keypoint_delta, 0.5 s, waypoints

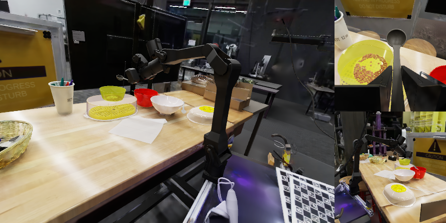R -154 176 784, -76 56 34, 41 -1 91, 10. Camera 337, 5 37 93, 99 -13 0

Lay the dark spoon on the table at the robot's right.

R599508619533500564534499540
